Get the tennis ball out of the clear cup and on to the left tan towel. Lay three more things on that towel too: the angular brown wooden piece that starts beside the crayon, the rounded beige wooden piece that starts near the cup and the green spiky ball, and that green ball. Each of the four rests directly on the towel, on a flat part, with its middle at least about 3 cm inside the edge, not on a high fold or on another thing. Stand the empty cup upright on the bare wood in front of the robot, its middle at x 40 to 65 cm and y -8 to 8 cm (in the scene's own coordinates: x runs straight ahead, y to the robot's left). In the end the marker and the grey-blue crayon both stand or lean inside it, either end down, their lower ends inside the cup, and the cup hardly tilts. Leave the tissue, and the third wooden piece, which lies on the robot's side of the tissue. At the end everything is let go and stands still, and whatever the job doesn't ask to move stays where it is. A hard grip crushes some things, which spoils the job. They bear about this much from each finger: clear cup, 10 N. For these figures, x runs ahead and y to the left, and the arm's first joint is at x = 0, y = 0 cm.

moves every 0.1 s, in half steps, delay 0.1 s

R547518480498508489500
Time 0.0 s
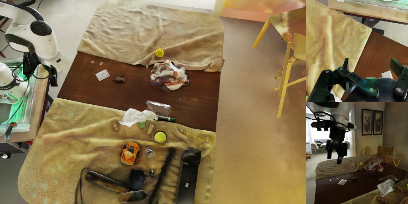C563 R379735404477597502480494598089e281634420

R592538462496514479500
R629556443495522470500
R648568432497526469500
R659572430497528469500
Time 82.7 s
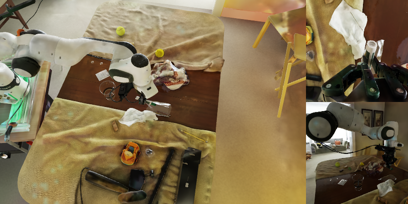C563 R487767392499600502516498599017e369691410

R340470599508506559490
R338468599508506559490
R330466598506506560490
R341476589506504560490
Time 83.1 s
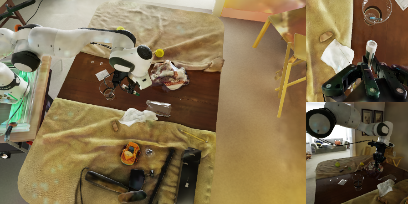C563 R466764407471595507516497599017e369688414

R355488578505504558490
R397494547502506541490
R437496523500506526490
R464498506497506514490
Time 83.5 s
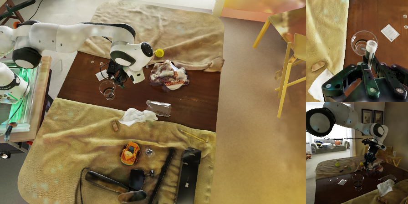C563 R449763419449585510516498599017e368686418

R475494501498506508490
R479494501497506507490
R479492501497506507490
R481492500497506507490
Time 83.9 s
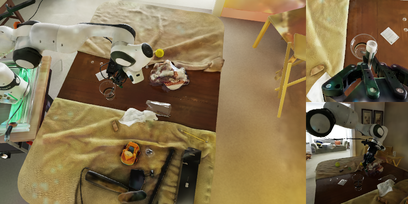C563 R447763419447584510517498599017e369687418

R486492500
R492492498
R494494499
R496494498
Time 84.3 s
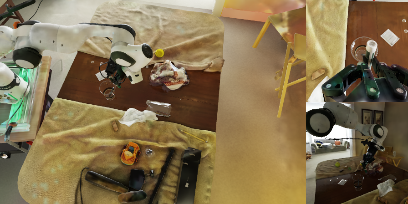C563 R446763419445583511519500598017e368686418

R499496498
hold
hold
hold
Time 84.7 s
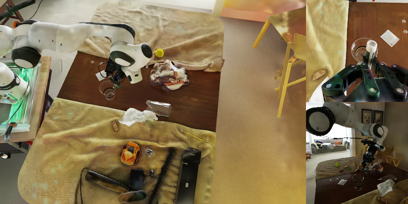C563 R445762419445583511519500598017e368685418

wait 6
R473510502
R469510503
R439516507
R419522510
R400530513
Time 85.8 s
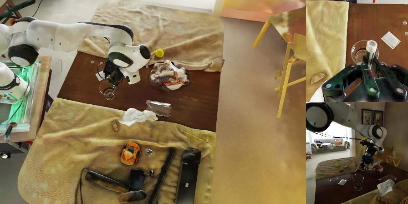C563 R441764420444582511519500598017e366680417

R414552509
R436570507
R460588504
R479598501
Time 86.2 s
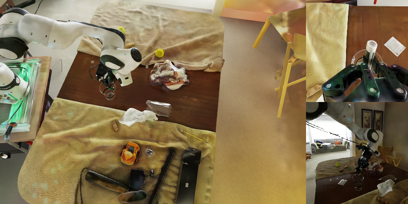C563 R431772421443582511519500598017e360670417

R491598501
R501596502
R508586502
R513574502
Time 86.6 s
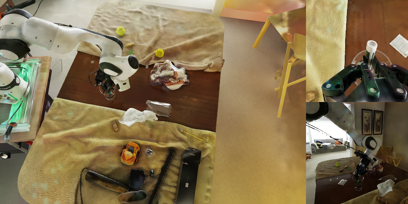C563 R428785421443582511520500598017e361672417

R514550500
R514530500501496494490
R516516499501496494490
R516510499501496494490
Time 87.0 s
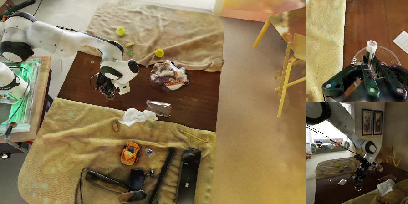C563 R427791421443582511520500598017e363675417

R516510499501496494490
R516510499501496494490
R512508500502496496514
R509508499501496497509
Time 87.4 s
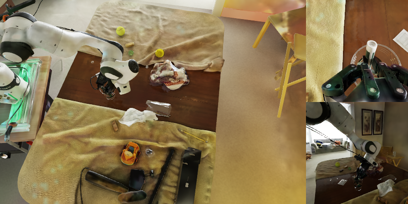C563 R428792421445582511520500598017e363675417

R507506500502498499509
R504506500
R503504501
R504502500
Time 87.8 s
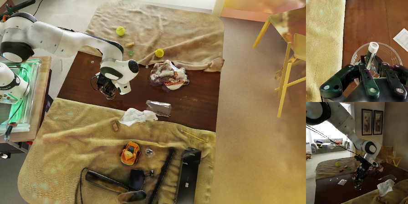C563 R429792421445583511519499598026e363675417

R504500500
hold
hold
hold
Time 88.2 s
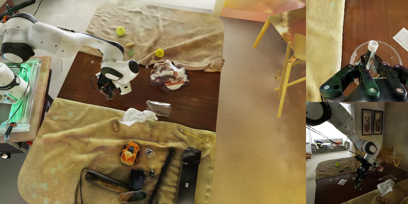C563 R430793422445583512519499598026e363676417

hold
R496498498
R496498498
R496498498
R497498499
R497498499
R497498499
R496464500
R496430500
R497400499499500498540
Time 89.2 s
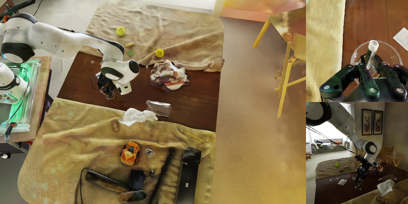C563 R430792421445583512519499598026e363675417

R497378499498500497540
R496382500493500474540
R494396501490500454540
R485410502487500437540
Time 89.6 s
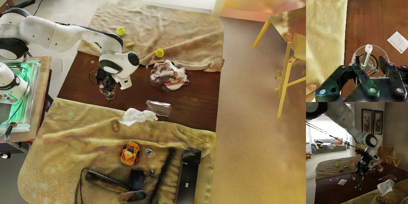C563 R433778421450586510518499598051e358668417

R471418502485502430533
R458420500483502428525
R451422500484504425516
R446444500488504446507
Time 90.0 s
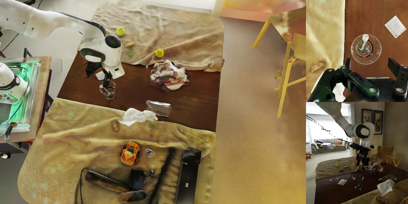C563 R438766421481598504516499599085e342650420

R444466502492506468500
R453486501497506483500
R469500500499506491500
R481504500499504494500
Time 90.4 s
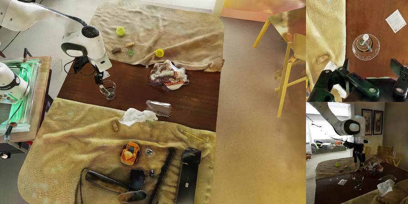C563 R433760421497600501516499599089e327641421

R486504500499504494500
R486502500500504496500
R487498498
R490496499
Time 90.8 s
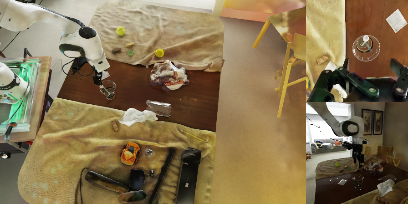C563 R432761421500600501518499598089e326640422

R496496500
hold
hold
R504502502
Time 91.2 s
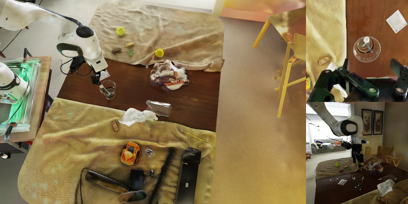C563 R430760421500600500518500598089e324640422

R506504501
R506504501
R506504501
R506504501
R506504501
R506502501
R506502501
R506502501
R506502501
R506500501
R506498501
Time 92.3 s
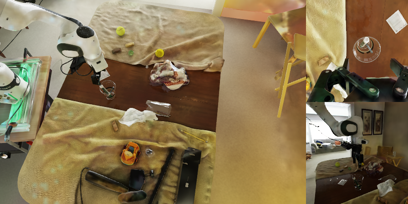C563 R430760421500600500518500598089e324640422

R503498501
hold
hold
hold
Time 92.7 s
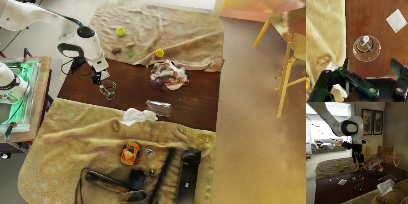C563 R431760421500600501518499598089e325640422

hold
hold
hold
hold
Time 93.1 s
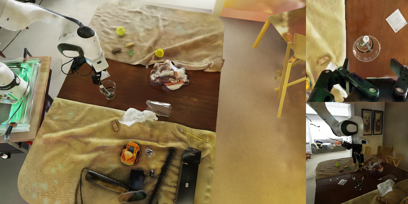C563 R431760421500600501518499598089e325640422

done
